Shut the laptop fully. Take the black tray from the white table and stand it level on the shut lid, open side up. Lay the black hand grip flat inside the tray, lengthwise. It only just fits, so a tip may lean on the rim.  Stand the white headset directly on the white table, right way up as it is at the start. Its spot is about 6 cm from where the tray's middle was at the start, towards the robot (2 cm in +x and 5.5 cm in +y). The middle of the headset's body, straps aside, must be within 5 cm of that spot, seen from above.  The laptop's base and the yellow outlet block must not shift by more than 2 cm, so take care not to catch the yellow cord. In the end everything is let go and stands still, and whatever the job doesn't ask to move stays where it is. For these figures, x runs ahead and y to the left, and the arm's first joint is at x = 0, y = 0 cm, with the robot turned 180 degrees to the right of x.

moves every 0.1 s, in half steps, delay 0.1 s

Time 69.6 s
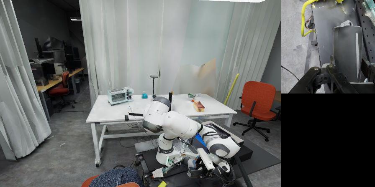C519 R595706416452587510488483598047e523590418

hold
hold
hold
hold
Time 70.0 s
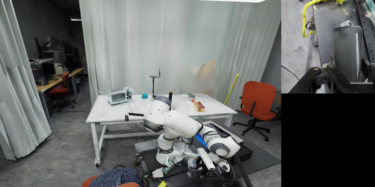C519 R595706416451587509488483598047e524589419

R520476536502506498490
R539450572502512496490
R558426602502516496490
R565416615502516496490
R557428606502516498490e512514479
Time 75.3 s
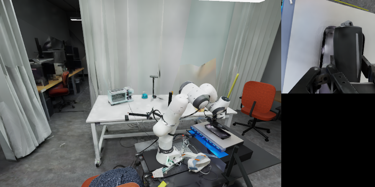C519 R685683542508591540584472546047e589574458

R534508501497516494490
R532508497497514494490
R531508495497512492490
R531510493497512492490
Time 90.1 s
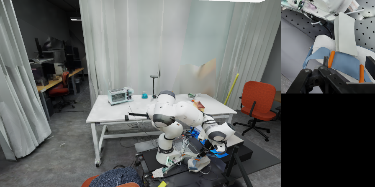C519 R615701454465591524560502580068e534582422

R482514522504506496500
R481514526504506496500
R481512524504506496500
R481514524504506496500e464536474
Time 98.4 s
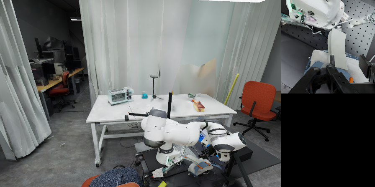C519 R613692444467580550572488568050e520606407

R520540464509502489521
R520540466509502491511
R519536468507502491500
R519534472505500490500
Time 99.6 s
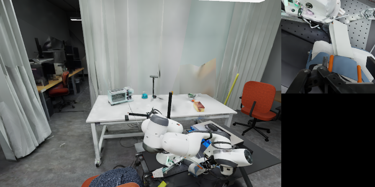C519 R615698437471574560576480561070e520612403

R509520489497496492500
R509518491497498492500
R507512495
R504506498
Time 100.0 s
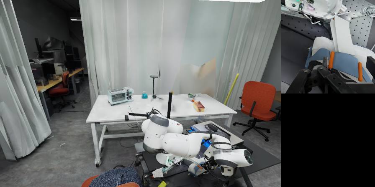C519 R616701436472576559575478563070e521612403

hold
hold
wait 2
R484510522498498502500
R472518539494494501500
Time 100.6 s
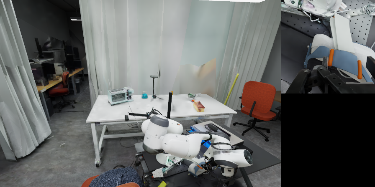C519 R616701436473576559574478563070e520613403

R465522549492494501500
R468518541494498501500
R468516533494500501500
R473514527494502501500
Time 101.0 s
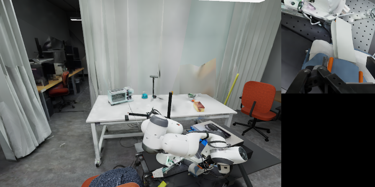C519 R613704442471577556571478567070e519613404

R475514524494502503500
R478514522494504503500e488478517
R482512518494504503500e492478515
R483514512494504503500
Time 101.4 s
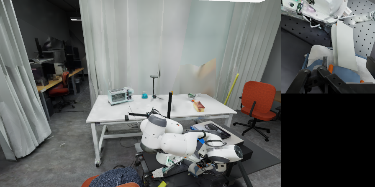C519 R611706446471578555570478568070e517613404

R481516510493504505500
R481518508493506505500
R483520508495506506500
R485514505495506506500
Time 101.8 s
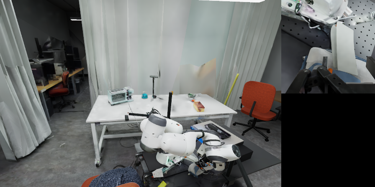C519 R610708447471579555570478568070e517612405

R486510501495506506500
R488506499495506506500
R488504499493506505500
R488504499493506505500
R488504499495504506500
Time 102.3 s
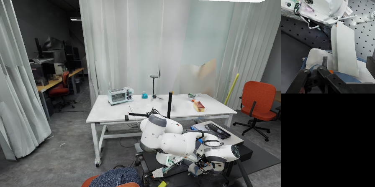C519 R610709448471579555570479568070e517612405

R490502497496504504500
R494502497
hold
hold
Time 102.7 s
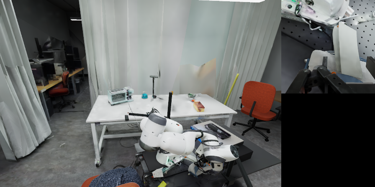C519 R608709447471579554572481567070e517611406

hold
R502496500
R502496500
R502496500
hold
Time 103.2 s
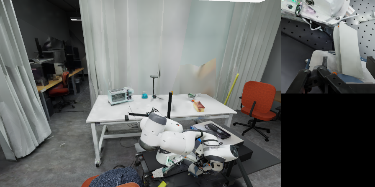C519 R608709447471579553572481567070e517610406

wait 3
R500502504
R501504506
R501508510
R503510512
R503512510
R503516508
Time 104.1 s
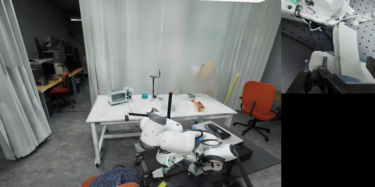C519 R608709448471579553572481567070e517610406

R503518506
R503520506
R503520506e517496494
R503520506e519494494
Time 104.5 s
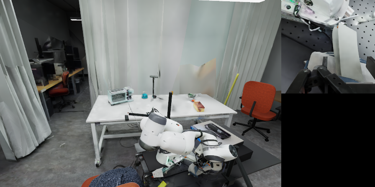C519 R608710449471579554572481567070e517610406

R503520506
R502520504
R502522502
R502522502
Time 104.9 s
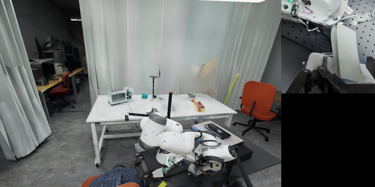C519 R608711450472579555573480566070e517610406

R502522502
R502522502
R502522502
R502522502
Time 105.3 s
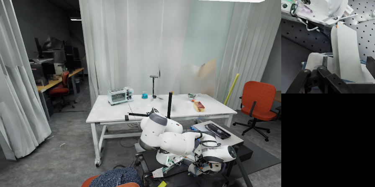C519 R608713450472579555572480566070e517610406

R502522502e527486495
R502524502e527484495
R500524502
R500500500500500500500
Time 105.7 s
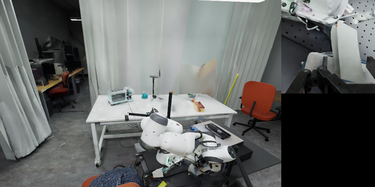C519 R608713450472579554573481566071e518610406

R500500500
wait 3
R500492500502498500500
R500486498502496502500
R500486498502496502478
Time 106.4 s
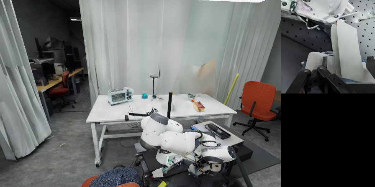C519 R609713450472580554573481566071e518609406

R498488498502496502478
R496492498502496502482
R496494498504496502492
R496496500
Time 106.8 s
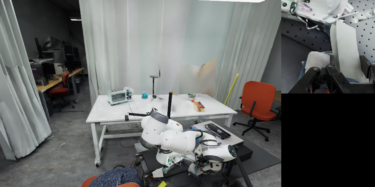C519 R609712450472580553573482566048e519608406

R496496500504496502500
R496498498
R496498496
R496498496
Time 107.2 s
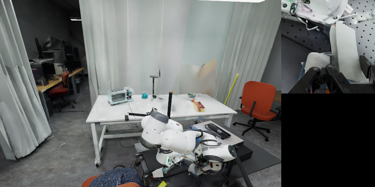C519 R609712450472579554572481566048e519607406

hold
hold
R500502498500498500460
R502502498500500500460
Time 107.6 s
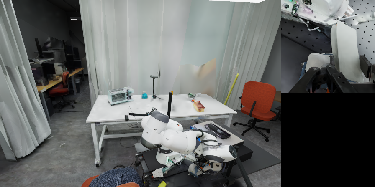C519 R608711450470579554572481567045e519607406

R500502498500500500460
R500502498500500500462
R500502500500500500462
R498502500500500500462
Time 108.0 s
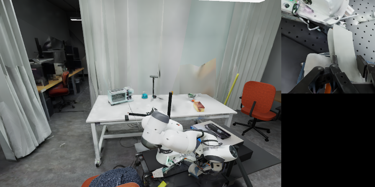C519 R609711449470579554572481567038e520607406

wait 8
R498494500
R498484500
R500472500
R500460498496500500490
R507442495492502497490
R513428493488502497490
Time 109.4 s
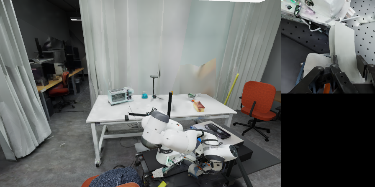C519 R608709449469579552570482569038e519606407

R517414494482504496490
R519404496476506496490
R520394500470506495490
R520390504466506495490
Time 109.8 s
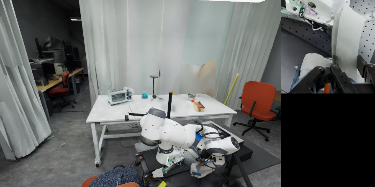C519 R610700446470584546569486571037e517604410

R518390504464506496490
R518392504462506496490e484484520
R512422503472506497490e489494511
R510448505484506496490
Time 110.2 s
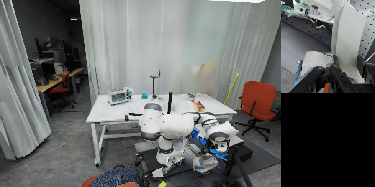C519 R612685446471592528568499573037e515599414

R508468505494508497490
R508476505498508496490
R510478505498508496490
R510478505498508496490
